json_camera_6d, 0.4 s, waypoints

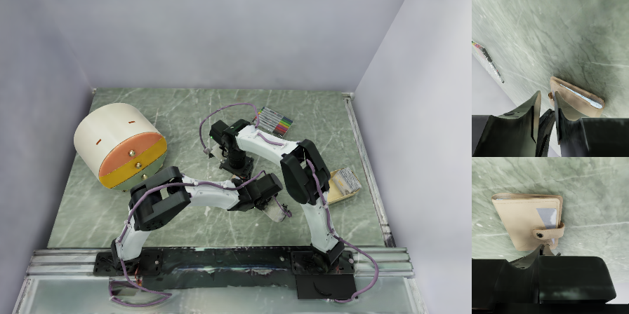R 34 81 1012, 0 55 83, 50 -72 48, 0. L 74 103 1014, 35 -1 94, -50 84 20, 18. Camera 948, 4 -52 -85
{"right": {"position": [0.034, 0.081, 1.012], "rotation": [-0.867, -0.414, 0.276, 0.498, -0.725, 0.476], "gripper": 0.000}, "left": {"position": [0.074, 0.103, 1.014], "rotation": [0.794, 0.536, -0.288, -0.498, 0.844, 0.198], "gripper": 0.018}}

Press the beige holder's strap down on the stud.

{"right": {"position": [0.034, 0.065, 0.999], "rotation": [-0.871, -0.427, 0.244, 0.491, -0.734, 0.469], "gripper": 0.000}, "left": {"position": [0.065, 0.111, 1.022], "rotation": [0.799, 0.535, -0.276, -0.512, 0.845, 0.156], "gripper": 0.020}}
